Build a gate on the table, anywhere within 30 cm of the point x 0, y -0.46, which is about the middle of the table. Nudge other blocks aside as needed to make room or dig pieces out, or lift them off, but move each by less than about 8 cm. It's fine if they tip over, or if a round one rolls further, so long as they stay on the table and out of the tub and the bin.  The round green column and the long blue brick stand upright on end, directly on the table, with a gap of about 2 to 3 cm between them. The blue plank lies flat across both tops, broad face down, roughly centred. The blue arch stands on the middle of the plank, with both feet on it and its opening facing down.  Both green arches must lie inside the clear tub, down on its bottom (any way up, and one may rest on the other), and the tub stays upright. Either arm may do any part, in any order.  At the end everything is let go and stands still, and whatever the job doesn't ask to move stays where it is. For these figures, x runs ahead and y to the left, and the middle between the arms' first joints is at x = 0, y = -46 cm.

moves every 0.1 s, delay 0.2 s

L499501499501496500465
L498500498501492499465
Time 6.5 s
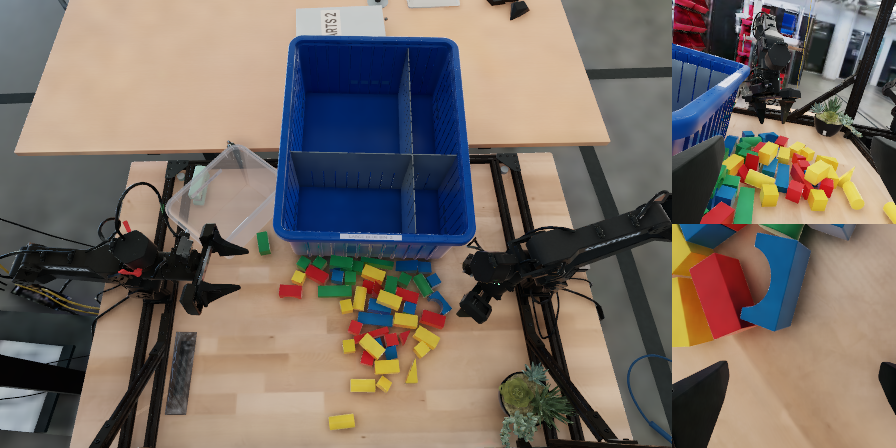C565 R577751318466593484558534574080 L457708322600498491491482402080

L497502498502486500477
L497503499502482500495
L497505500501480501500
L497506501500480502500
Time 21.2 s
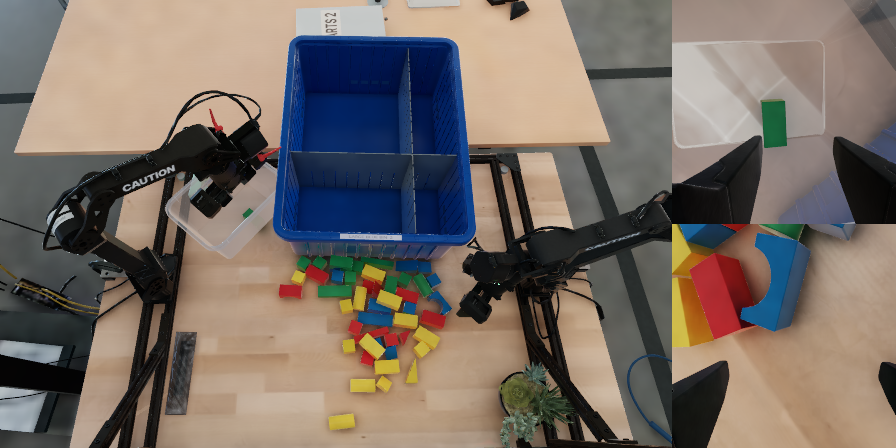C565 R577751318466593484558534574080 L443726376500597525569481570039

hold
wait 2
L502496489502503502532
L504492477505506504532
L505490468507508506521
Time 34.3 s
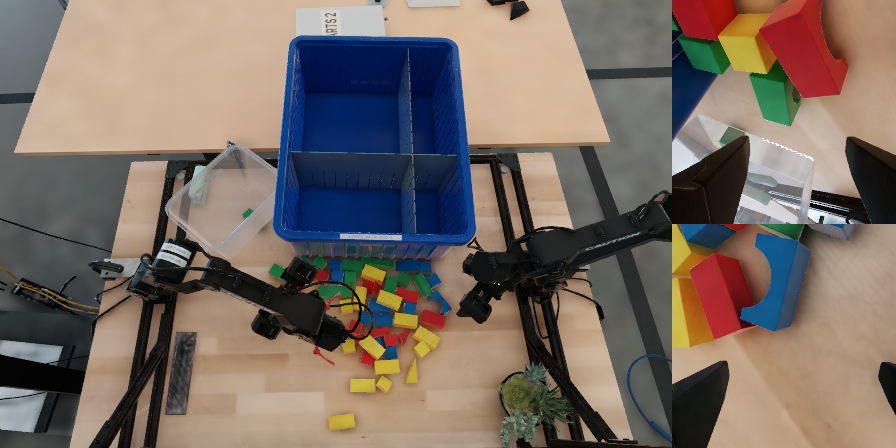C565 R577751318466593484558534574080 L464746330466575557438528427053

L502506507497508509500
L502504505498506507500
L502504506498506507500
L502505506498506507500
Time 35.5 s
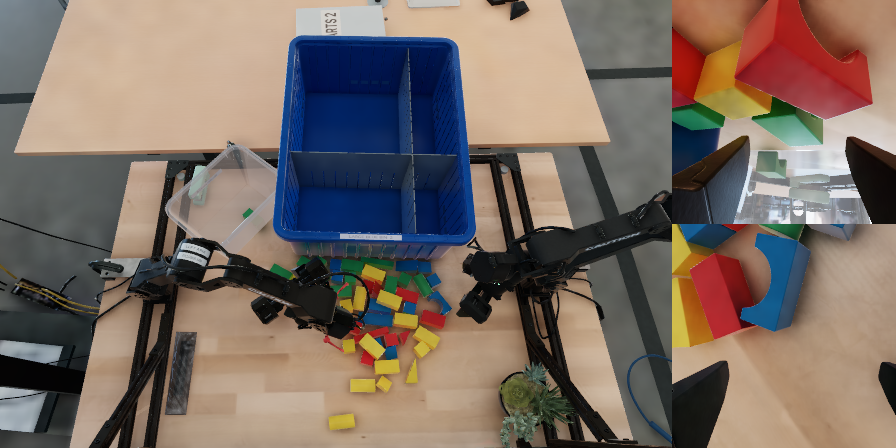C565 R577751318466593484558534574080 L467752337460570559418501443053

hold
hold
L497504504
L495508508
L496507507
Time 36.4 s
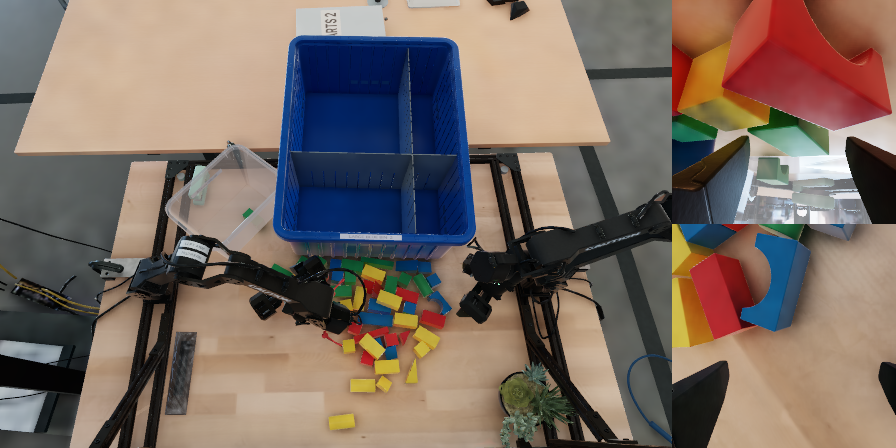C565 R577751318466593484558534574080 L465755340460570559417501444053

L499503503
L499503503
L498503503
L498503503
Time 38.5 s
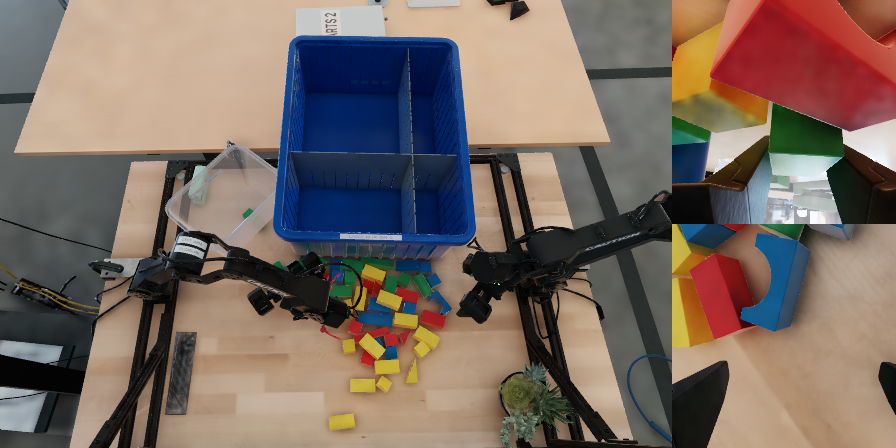C565 R577751318466593484558534574080 L464754342460570559417500444028

L501482498
L500490499
L500497500
hold
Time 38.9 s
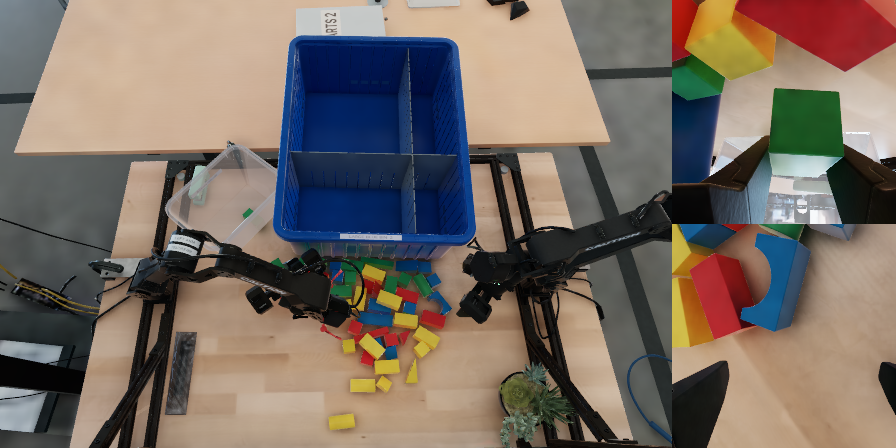C565 R577751318466593484558534574080 L464747341460570559417500444028

hold
L497492493499501497490
L494484485499502494490
L489472480497503489490
L485463480495504486490
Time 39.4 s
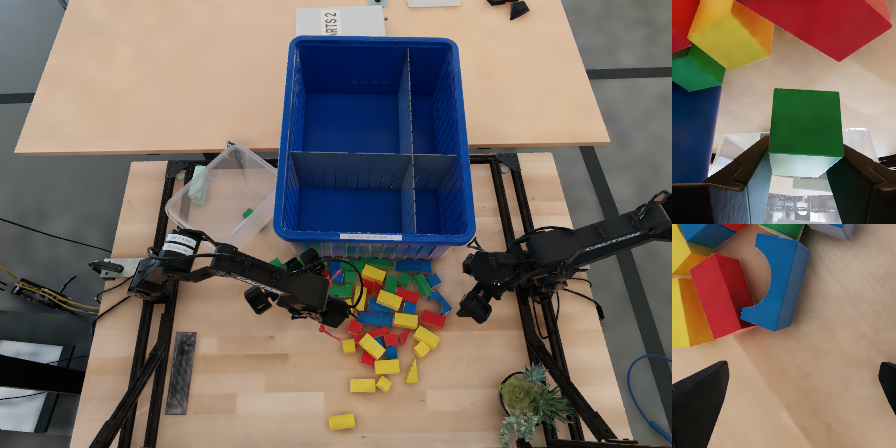C565 R577751318466593484558534574080 L464745339463572559417502444028

L484459499491502486490
L484458517488500488490
L485461532487497490490
L486465535487497491490
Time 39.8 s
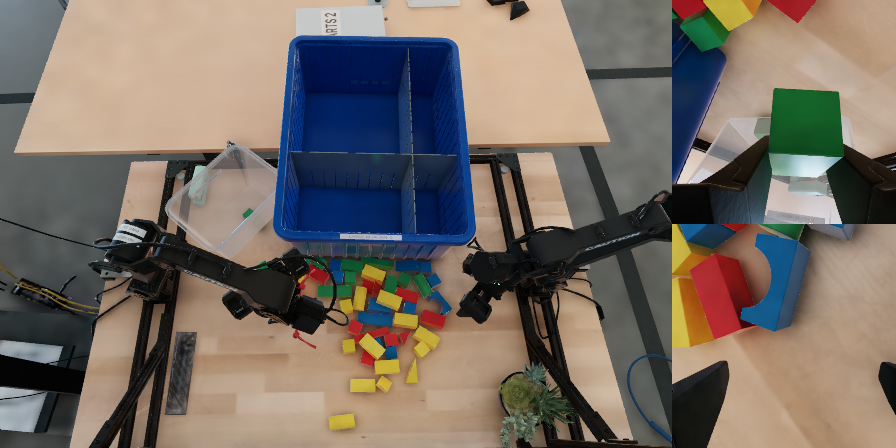C565 R577751318466593484558534574080 L458729337480584551417514445028

L484469538486497492490
L482470539486497492490
L479479535488496494490
L479488531490496496490
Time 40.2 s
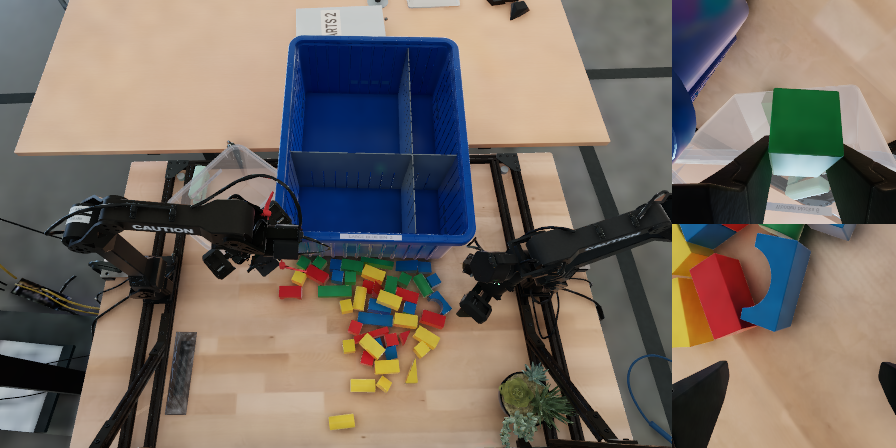C565 R577751318466593484558534574080 L451716352489594533422513439028

L480493527490497497490
L479497527490497497490
L478500528491497497490
L478502528492496498490
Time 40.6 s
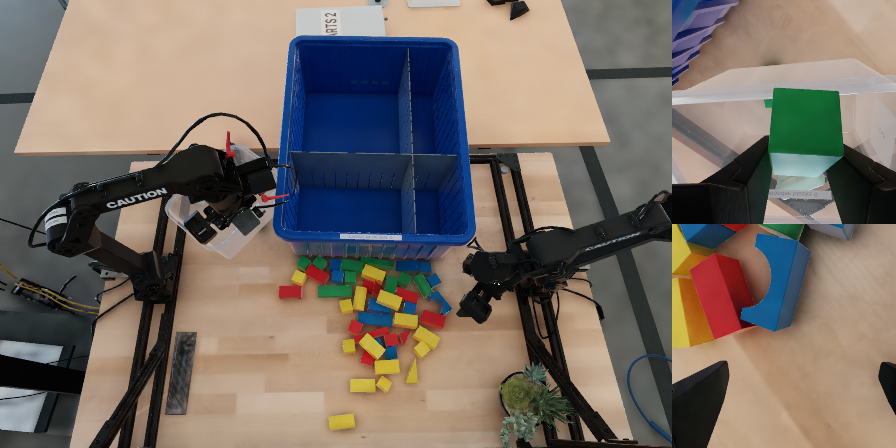C565 R577751318466593484558534574080 L443713362492597521425508434028

L481503525493496498490
L484504521494497498490
L487503517495498498490
L489503514496498498490
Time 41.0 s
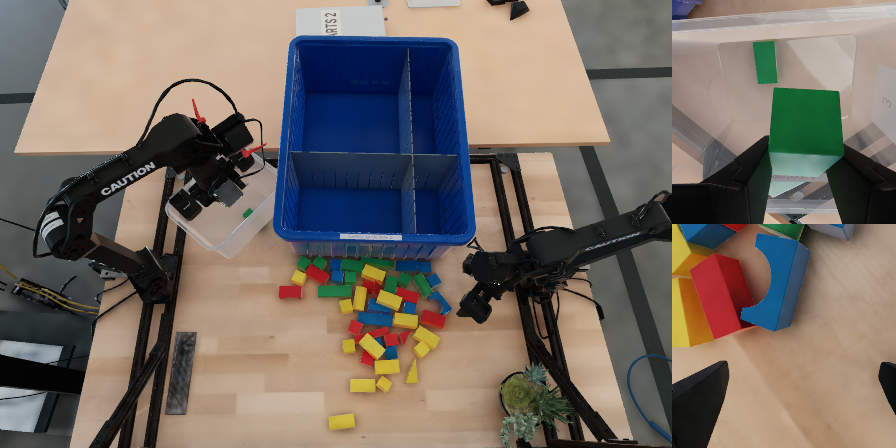C565 R577751318466593484558534574080 L434714373495599509430503429028

L492502511497499498490
L496502506
L497502505499499499490
L497502505
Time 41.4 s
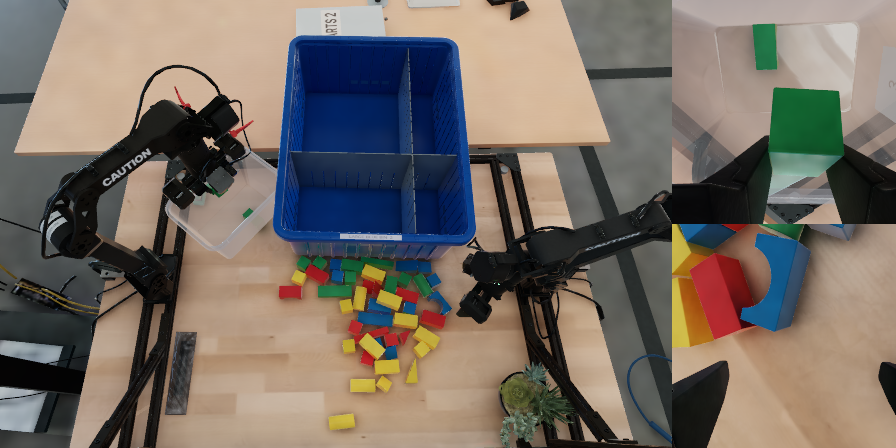C565 R577751318466593484558534574080 L430715378497600505431502428028

L496503505499499500490
L497502504499499499490
L496502504
L497502504
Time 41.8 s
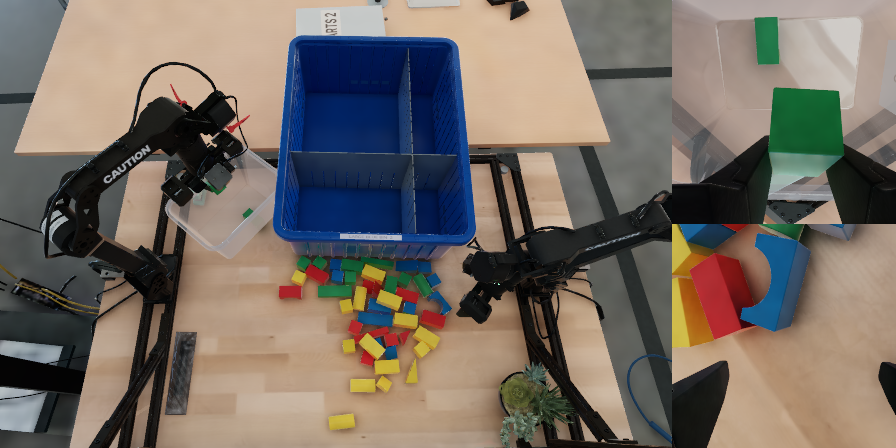C565 R577751318466593484558534574080 L429716379498600504432501427028

L497502504499500500490
L498502503
L499501502
hold
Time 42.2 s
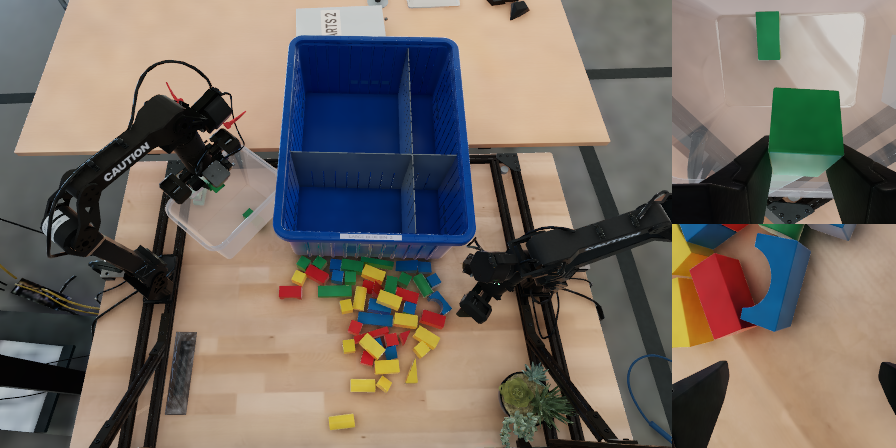C565 R577751318466593484558534574080 L427717381499600503433501426028

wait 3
L498512498497500502490
L496523496494499504490
L496533496492499507490
L498536499491498508490
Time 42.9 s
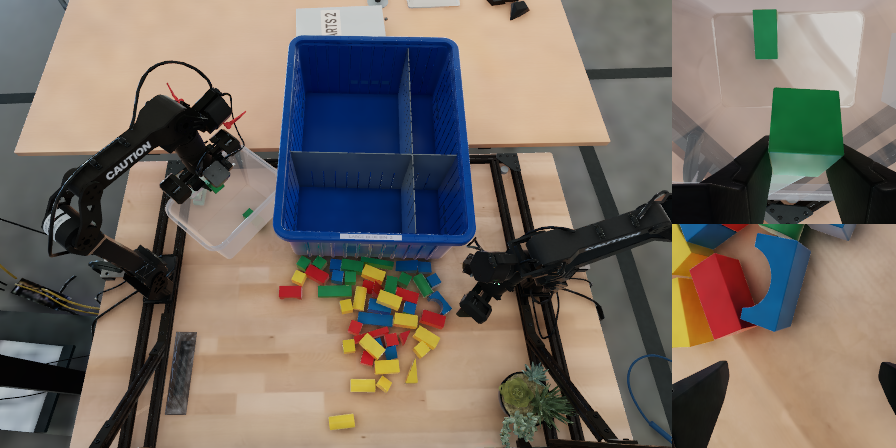C565 R577751318466593484558534574080 L427722380496600499433497426028

L498536499491498507490
L499535499494499505490
L499536500496499504490
L500531500497499503490
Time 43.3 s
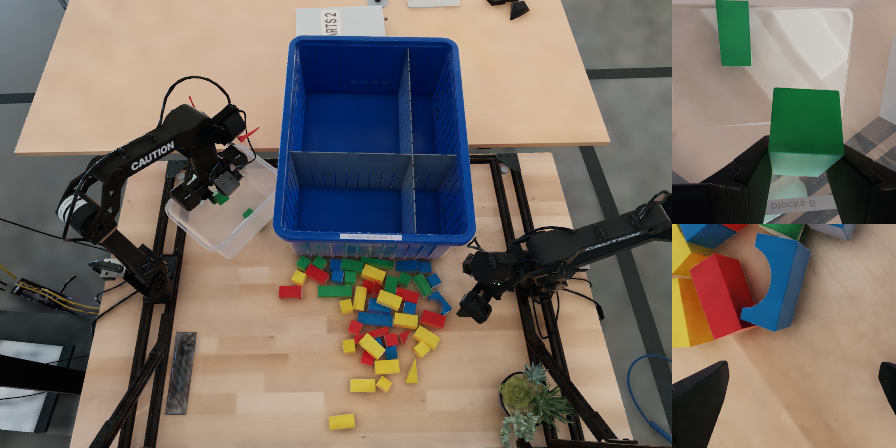C565 R577751318466593484558534574080 L426736379488598487435482426028

L500527500
L501524501
L500521500
L500517500
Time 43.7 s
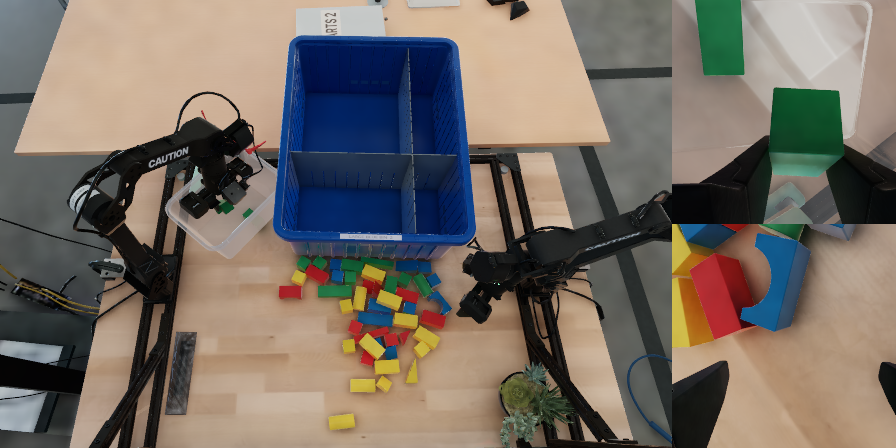C565 R577751318466593484558534574080 L426747379486598484436479426028

L500514501
L499508500
L500506500
L500506500
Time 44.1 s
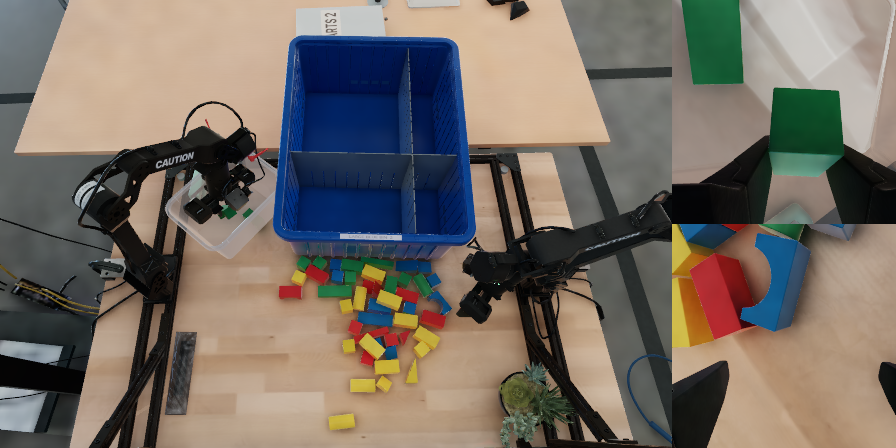C565 R577751318466593484558534574080 L426753379486598485436479426028

L500507500
L499506500
L500505500
L499505500
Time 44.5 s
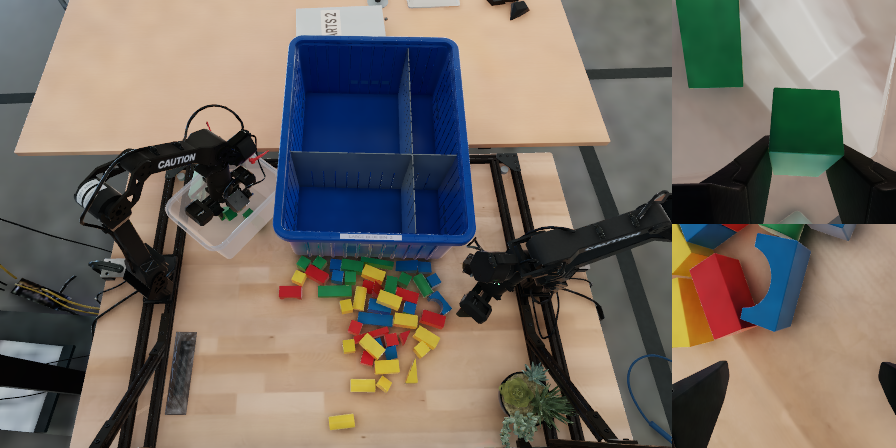C565 R577751318466593484558534574080 L426755379486598484436479426028

L499505500
L499504500
L500502500
hold
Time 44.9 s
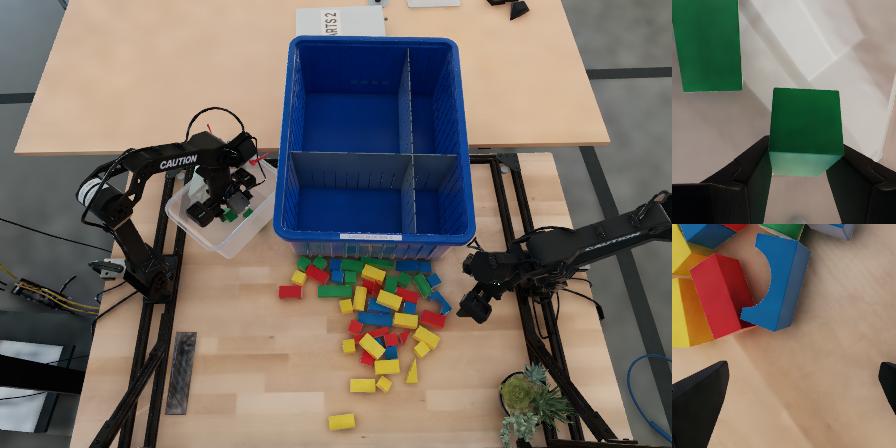C565 R577751318466593484558534574080 L426757379486598484436479426028

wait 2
L499500500500500500514
L500500500500501500512
L500501500500500500511
hold
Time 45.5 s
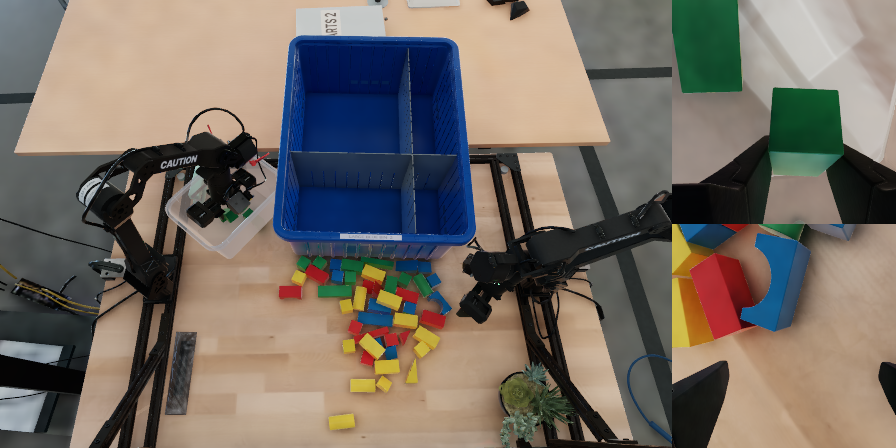C565 R577751318466593484558534574080 L426757379486598484436479426038

hold
hold
hold
L500490500
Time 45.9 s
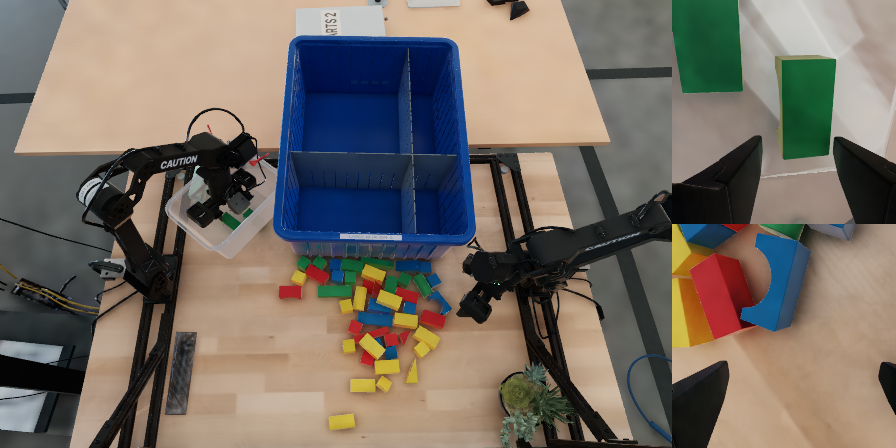C565 R577751318466593484558534574080 L426757379486598484436479426039

L500481500
L500467501
L500458500
L500452500504500497500
L500451500507500494500
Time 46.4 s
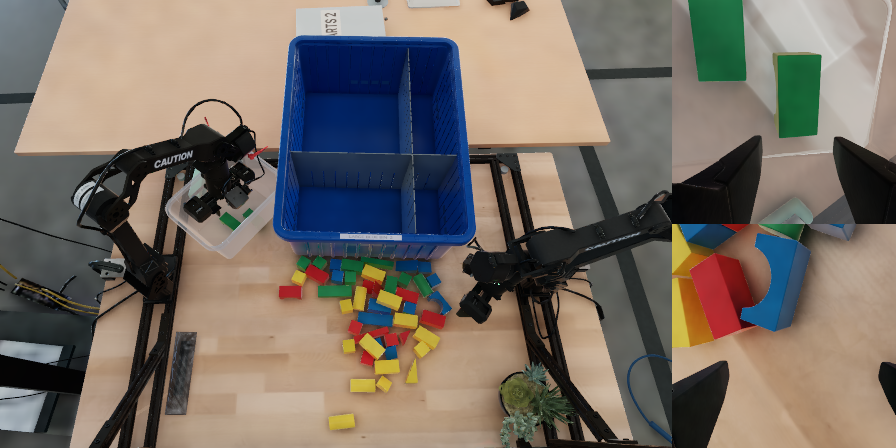C565 R577751318466593484558534574080 L426746379486598485436479426039

L500458501510500492500
L501465502511500491500
L501476500508500493500
L501482501506500495500
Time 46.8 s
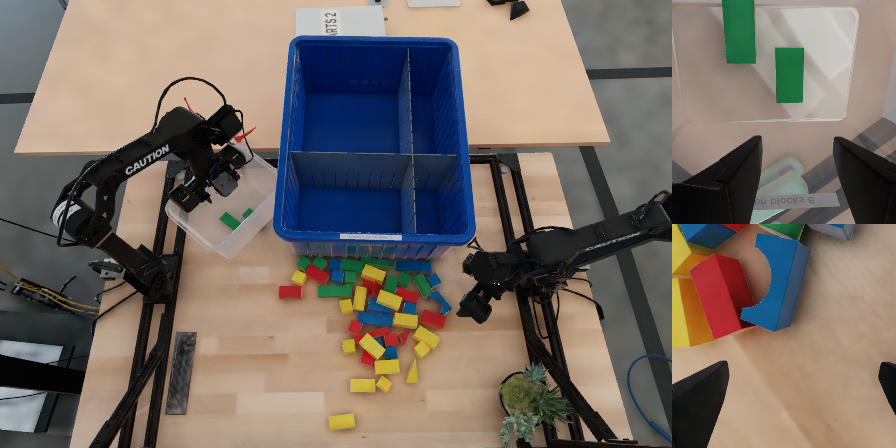C565 R577751318466593484558534574080 L426729380494600496435494424039

L500491500503500497500
L500497501
hold
hold
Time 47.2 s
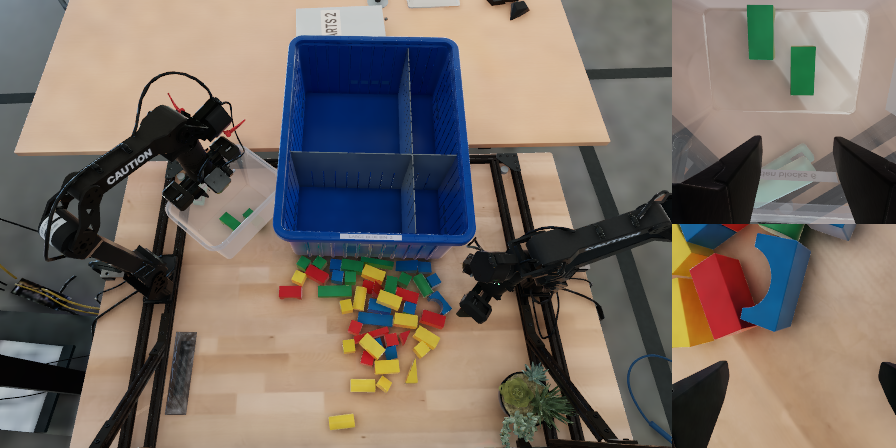C565 R577751318466593484558534574080 L426724380499600502435501424039

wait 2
R500500500501499500500
R499499500503496500500
R499499499506491500500
R499499499509486499500
R498499499511482499500
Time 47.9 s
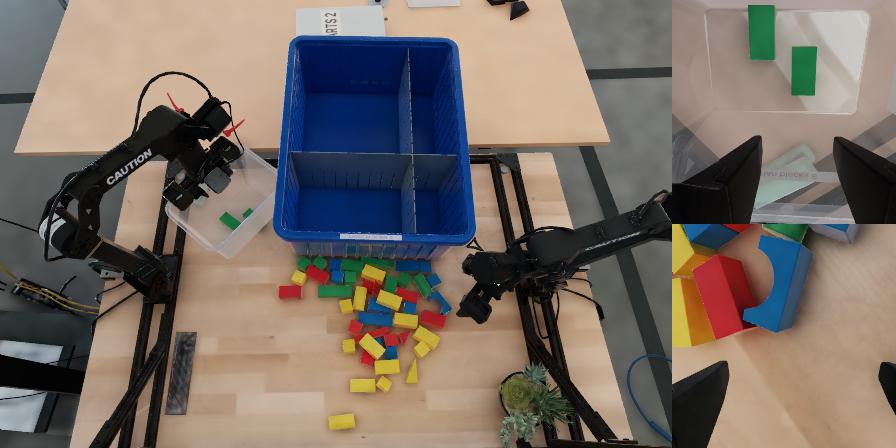C565 R576751318466593485554532578080 L426724380499600502435501424039

R497498498513478499500
R496497497515475499500
R494497497517472499500
R494497496518470498500
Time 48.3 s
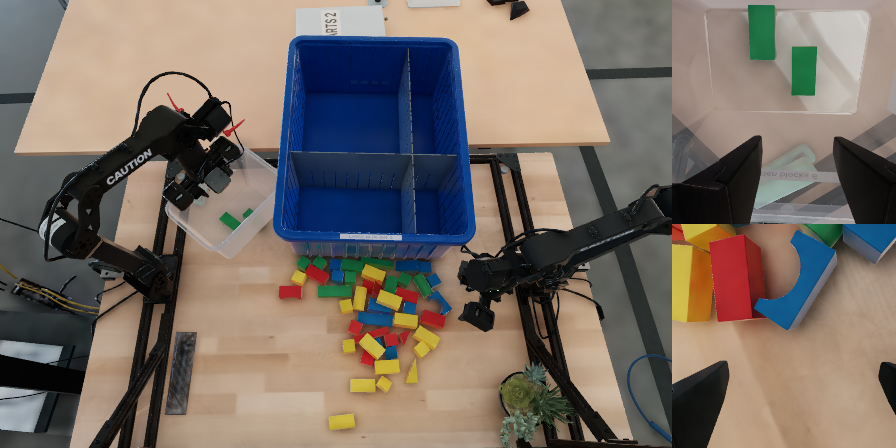C565 R574750317471595492529517594080 L426724380499600502435501424039

R493497495518468498500
R492498494519467497500
R491499493519466497500
R491498492519465497500
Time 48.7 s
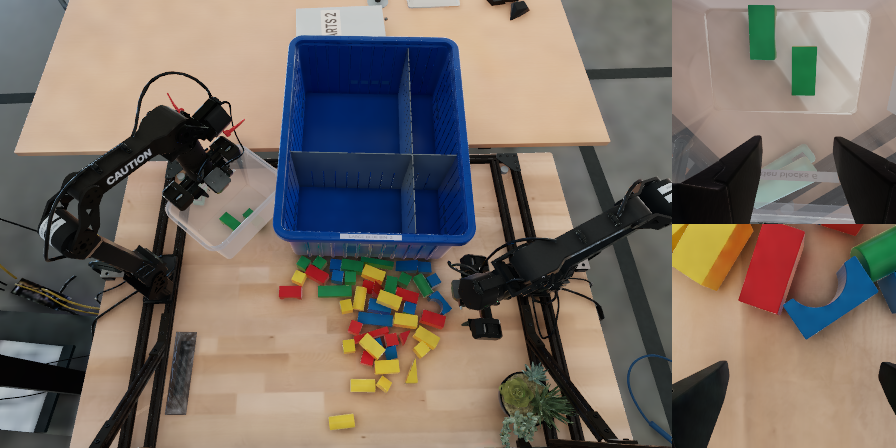C565 R571748314474596502492495600080 L426724380499600502435501424039

R491499492518466496500
R491500491518467495500
R491500490516468496500
R493500490515471496500
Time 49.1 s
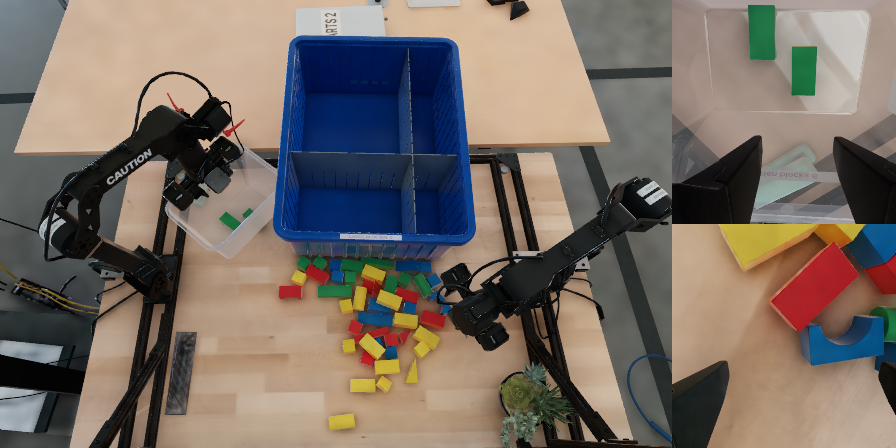C565 R567748308474595515442472577080 L426724380499600502435501424039

R494500491514474496500
R494500491512478496500
R495501493510481496500
R497501495507486497500
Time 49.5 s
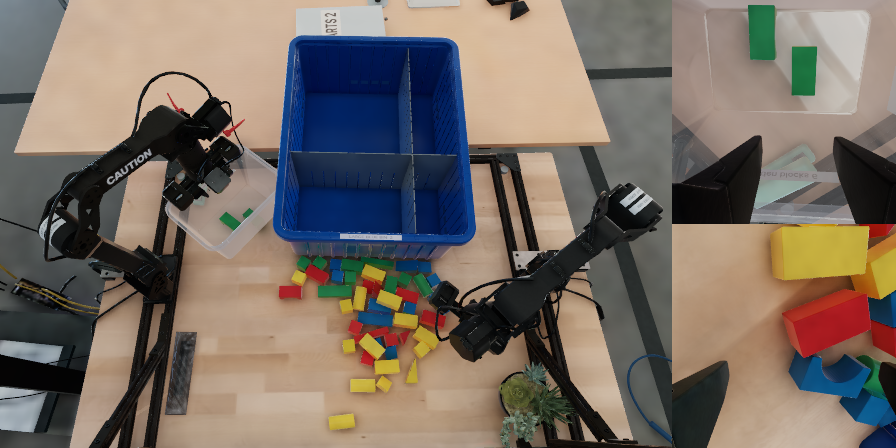C565 R565748303471593523418464544080 L426724380499600502435501424039

R499501497504492498500
R499501498502497499500
hold
hold
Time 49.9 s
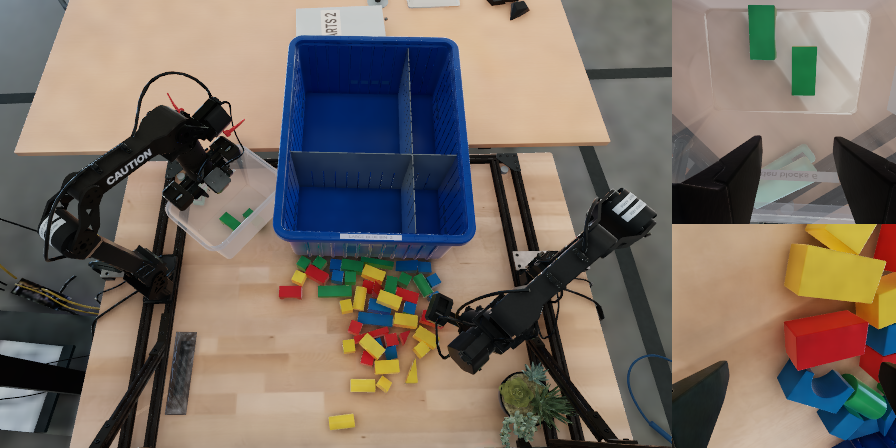C565 R564748301471592525412464531080 L426724380499600502435501424039

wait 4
R500500501
R498500503501497500500
R495500505503494499500
R493500508505491498500
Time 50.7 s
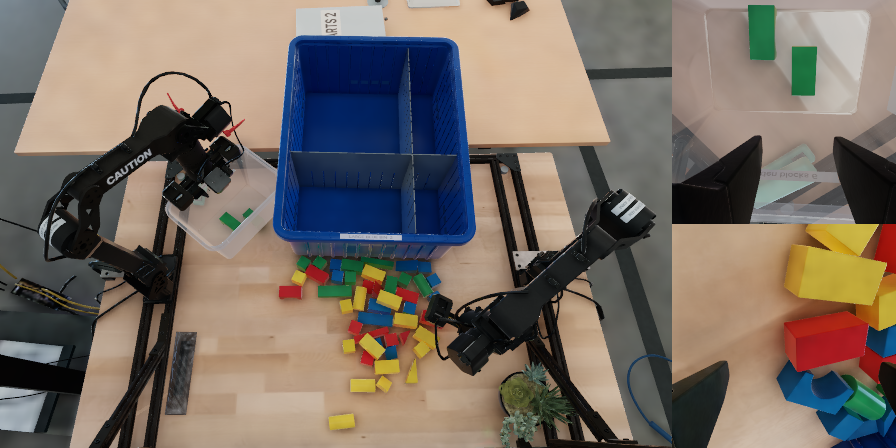C565 R564749301471592526412464530080 L426724380499600502435501424039

R491501511506489497500
R489501513507487496500
R487500515507485496500
R487500517508484495500
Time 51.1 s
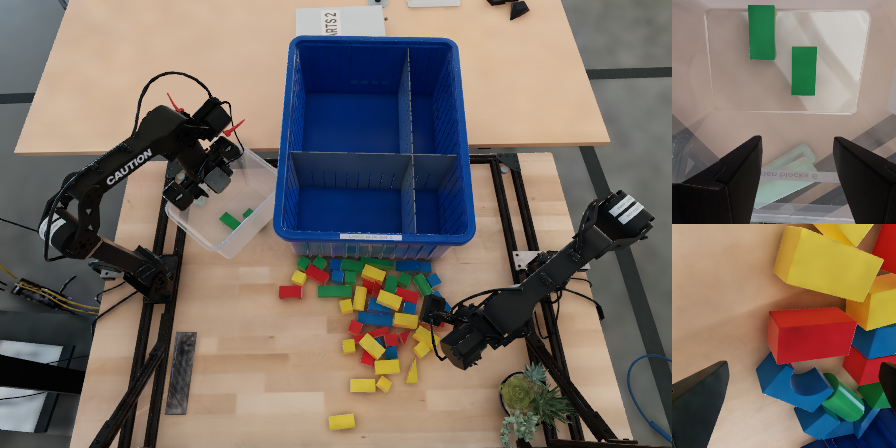C565 R561749305470591528407466514080 L426724380499600502435501424039

R487501518509484494500
R487501518509483494500
R488501520509483494500
R489501521509484493500
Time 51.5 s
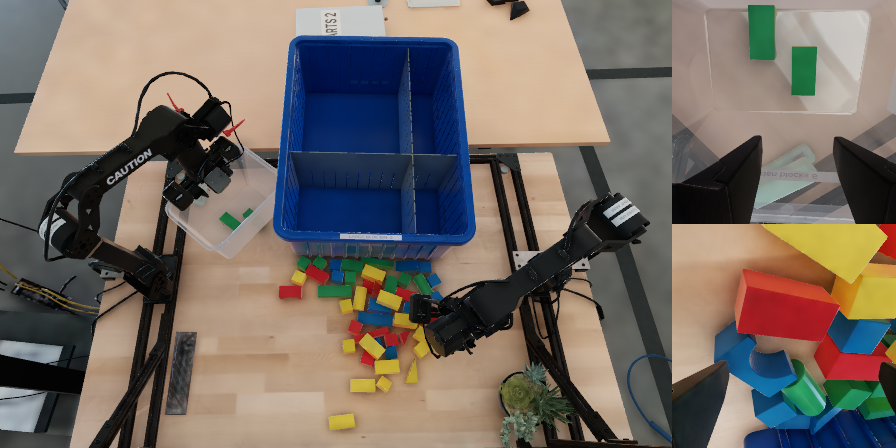C565 R556750312471590532404473489080 L426724380499600502435501424039

R490501520509484493500
R491501518508485493500
R492501517507487493500
R493501515506489493500
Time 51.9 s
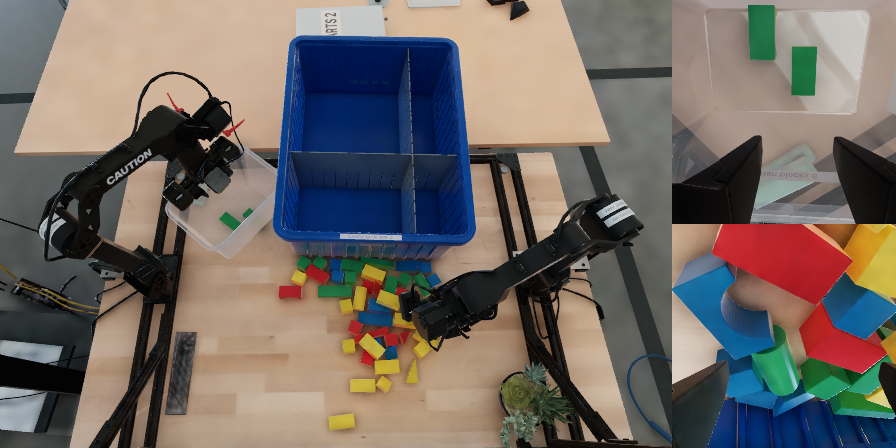C565 R553751319472589536408485465080 L426724380499600502435501424039

R495501513505491495500
R497500510503493496500
R498500506502495497500
R499501502
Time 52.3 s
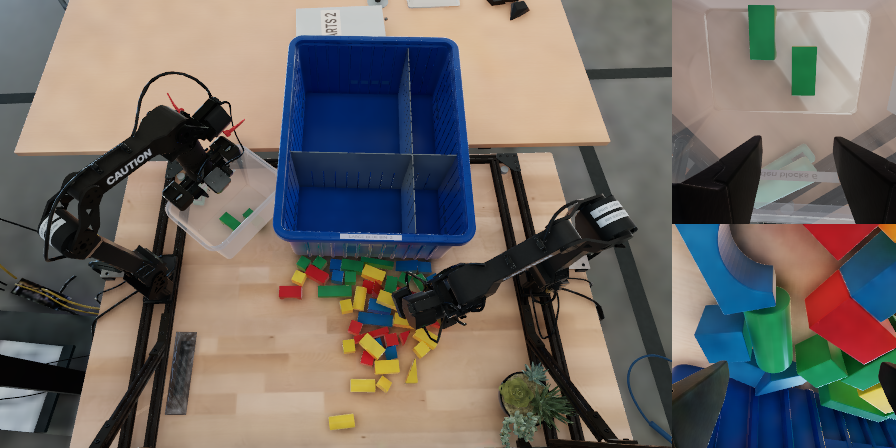C565 R551751324473589538412493454080 L426724380499600502435501424039

hold
hold
hold
hold
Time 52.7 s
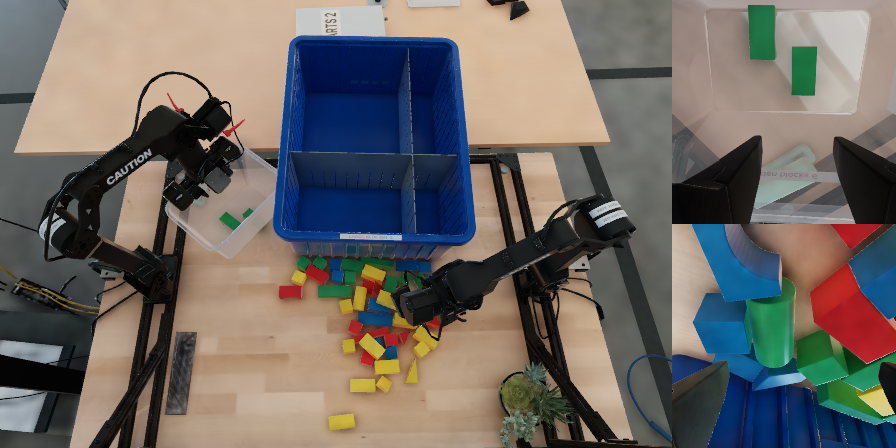C565 R551752325474589538413496450080 L426724380499600502435501424039

R501501501500500501460
R501503502500501500460
R501503502500500500467
R501503501500500500487
R502505502
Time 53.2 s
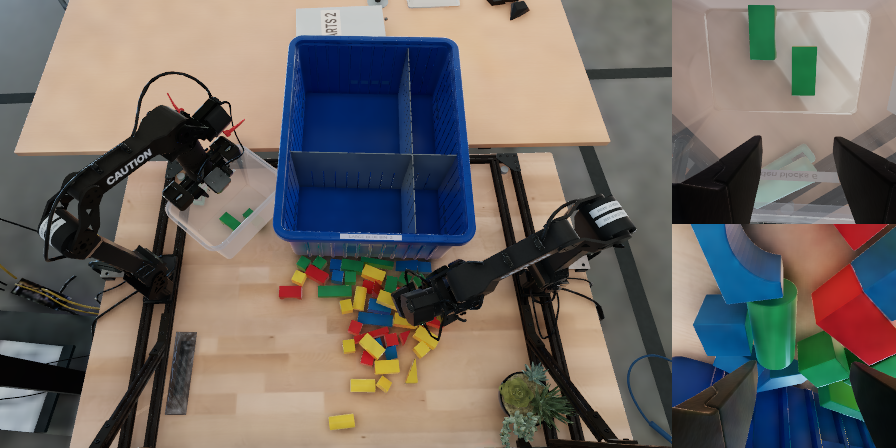C565 R551752325474589538413496451044 L426724380499600502435501424039

R502507502
R502506502
R502506502
R502506502
